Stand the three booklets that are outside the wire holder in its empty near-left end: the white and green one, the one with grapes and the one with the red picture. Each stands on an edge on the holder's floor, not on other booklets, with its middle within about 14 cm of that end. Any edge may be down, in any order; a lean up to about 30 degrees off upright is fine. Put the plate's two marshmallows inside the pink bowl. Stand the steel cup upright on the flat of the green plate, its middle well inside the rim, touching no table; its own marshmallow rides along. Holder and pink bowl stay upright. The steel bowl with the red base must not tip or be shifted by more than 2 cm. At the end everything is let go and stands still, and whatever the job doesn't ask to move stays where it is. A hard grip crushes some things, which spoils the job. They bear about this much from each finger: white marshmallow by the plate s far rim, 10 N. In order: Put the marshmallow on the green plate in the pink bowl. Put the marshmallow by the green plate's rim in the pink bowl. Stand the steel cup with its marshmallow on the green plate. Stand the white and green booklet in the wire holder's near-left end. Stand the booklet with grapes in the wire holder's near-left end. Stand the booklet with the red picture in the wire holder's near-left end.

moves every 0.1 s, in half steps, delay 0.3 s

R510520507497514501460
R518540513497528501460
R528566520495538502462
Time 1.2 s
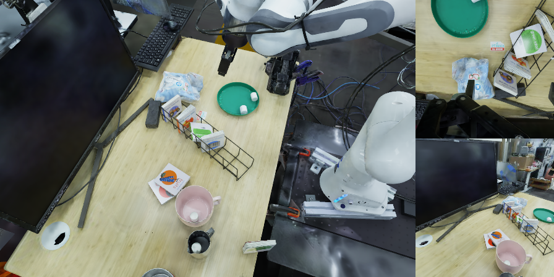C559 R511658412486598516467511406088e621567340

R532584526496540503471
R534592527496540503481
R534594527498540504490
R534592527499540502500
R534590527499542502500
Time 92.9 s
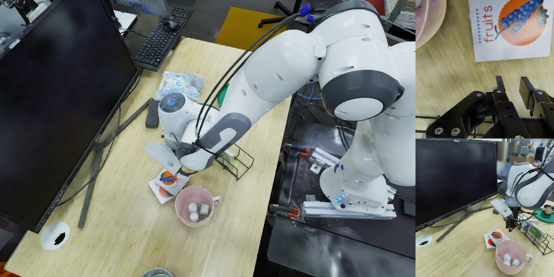C559 R476730363500600500424500565026e559586341

hold
R513518500498514499518
R522532500498526499518
R525536499498528499515
R522542500500520500507
R516538499500510500500
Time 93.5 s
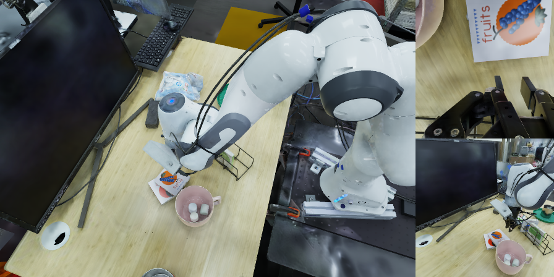C559 R476730363500600500427500568033e559586341

R511534496
R507530494
R505524494
R503520493
R502520492
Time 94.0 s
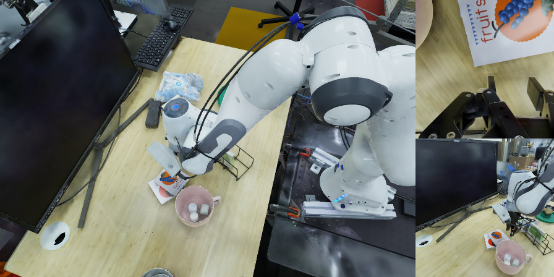C559 R478737364501600501434500575044e556589341

R500520491
R501520489
R498514490
R498510490
R497504492
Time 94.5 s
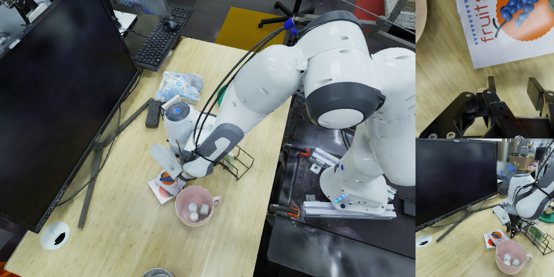C559 R479741364501600501434500575044e554591340

R497502492
R497502492
R497502492
R499502493
R499502497
hold
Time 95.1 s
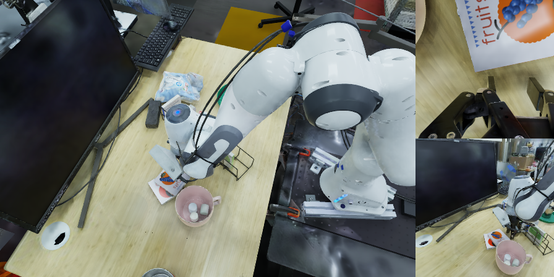C559 R479742363501600501435500576044e553592340

hold
hold
hold
hold
hold
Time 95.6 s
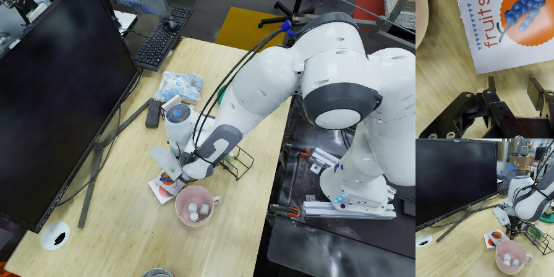C559 R479742363501600500434501575044e553592341

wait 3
R494502493
R486506487
R481510480
R476512475
R473512472
R473508469
R472506467
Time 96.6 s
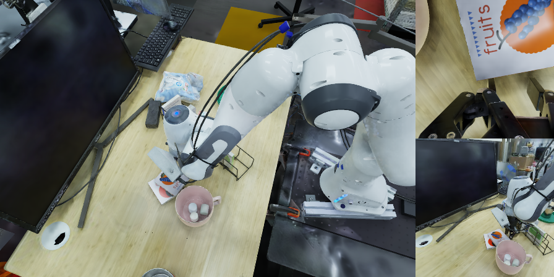C559 R477743361500600499433501574044e553592340

R472504465
R474504466
R500500500500500500500
R500500500
R508500506
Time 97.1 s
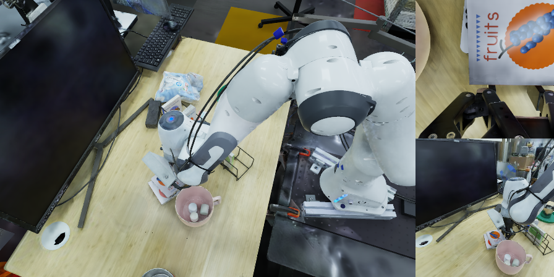C559 R472744358499600500432500574044e551594339

R508500506
R509500504
R509500504
R507500503
R507494503
R507488503
R507488503
R508488502
R508488502
R509488500
R509488500
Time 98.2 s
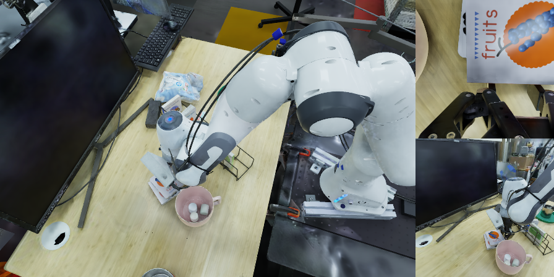C559 R471744357498600499432499574044e550595339

R509488500
R507488499
R505488498
R504492497
R503496499
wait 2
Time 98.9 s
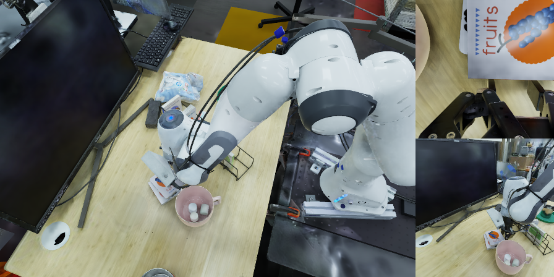C559 R472742358498600499432499574044e551594339

R496504494
R494508488502502496500
R490510484
R486512482502506496500
R475512479502506496500
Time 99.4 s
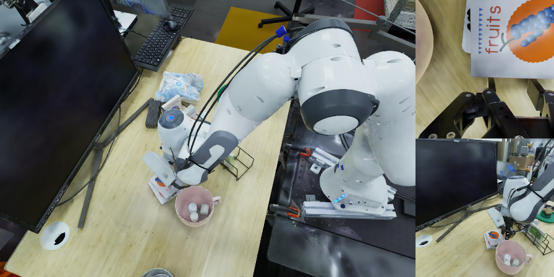C559 R473742357499600499432500573044e552593339

R464512478503506499500
R455512479
R452516480
R450518483503496499500
R451518488503490499500
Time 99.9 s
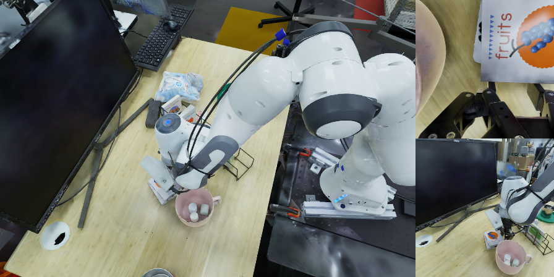C559 R472742353500600499432501573044e552594337

R450518489503484499500
R448518489503480499500
R450518485500478500500
R449520482500476500500
R450520479500476500500
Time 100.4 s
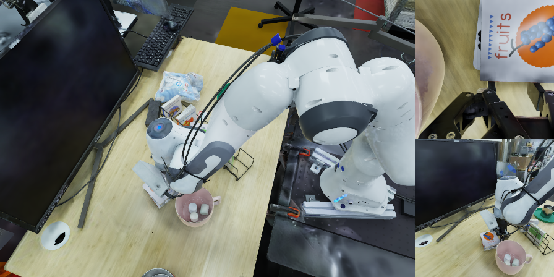C559 R467741350501600500428500570044e550596335

R450520479500476500500
R451520477498476499500
R454522476498476499500
R454522476498476499500
R454522476497476501500
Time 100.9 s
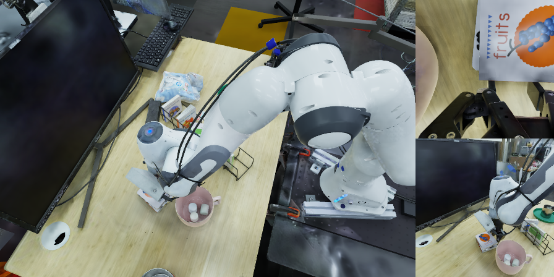C559 R461741347501600501419500558044e548598334

R455524474497476501500
R457524473498476499500
R458526471498476499500
R458526471498476499500
R459526470496476500500
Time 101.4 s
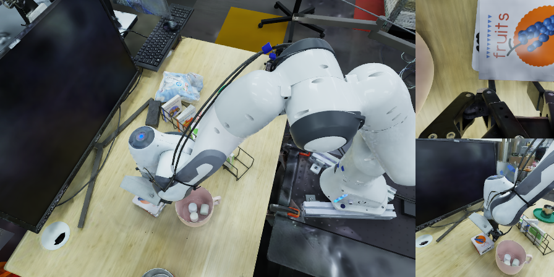C559 R456740343501600501411500545044e546600334

R460528468496476500500
R463528467496476498500
R463528467496478498500
R464528463498480499500
R466528460497482501500
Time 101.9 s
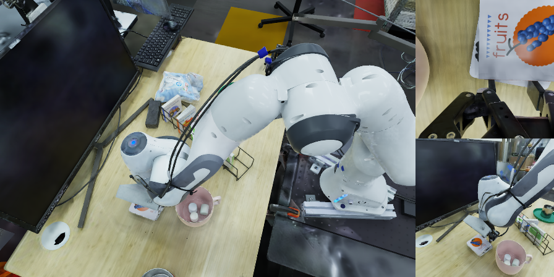C559 R452740339501600502405500531044e545603333

R468528456498486499500
R471526453496488498500
R474526452496492498500
R475526450
R477526451
